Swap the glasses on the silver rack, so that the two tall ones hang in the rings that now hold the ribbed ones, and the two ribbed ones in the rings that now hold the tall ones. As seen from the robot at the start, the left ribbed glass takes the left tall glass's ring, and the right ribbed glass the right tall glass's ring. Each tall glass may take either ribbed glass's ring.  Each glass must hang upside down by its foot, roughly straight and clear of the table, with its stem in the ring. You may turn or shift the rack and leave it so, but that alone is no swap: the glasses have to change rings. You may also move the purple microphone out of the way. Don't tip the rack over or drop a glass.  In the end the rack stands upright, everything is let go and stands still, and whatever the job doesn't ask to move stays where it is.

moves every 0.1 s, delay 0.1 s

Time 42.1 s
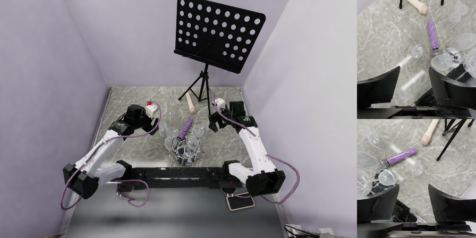C558 R557693363455570556579502561082 L466697362551564557575499434082

R497540516505499501500 L522532515508507494500
R497531513505500501500 L520522513508506494500
R497518509504500501500 L518508509507505495500
R498510504 L515501507505505496500
R498506501 L513497503503505497500
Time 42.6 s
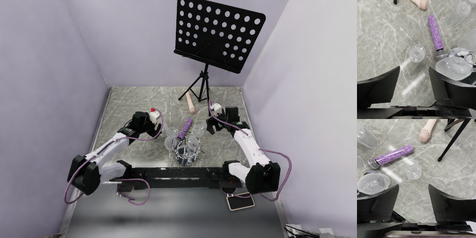C558 R557706368455567558579500561083 L469711365554560559574500432082

R499507498 L511499500501505498500
R499509496 L510502498500505499500
R500510495497500500500 L510503497499505499500
R500509494497500500500 L509503496499505500500
R500506496 L506502497499504500500
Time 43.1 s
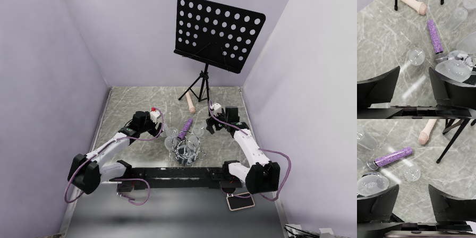C558 R557707368454566560579499561083 L471710366557557559572500431082

R500503497 L503500498
hold
hold
hold
hold
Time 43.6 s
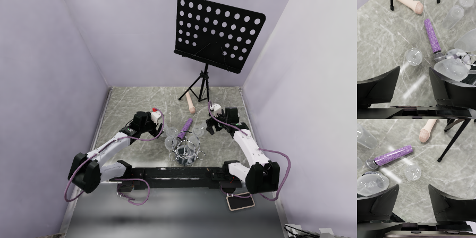C558 R557708368455567559579500561083 L473711366558558557570500429082

R493506506 L505505507501499500500
R487512512498500501500 L510511513
R482519519 L516516520502499499500
R479522523498500501500 L517517523503498498500
R482517522 L515511523505497497500
R485511521 L513506521505497497500
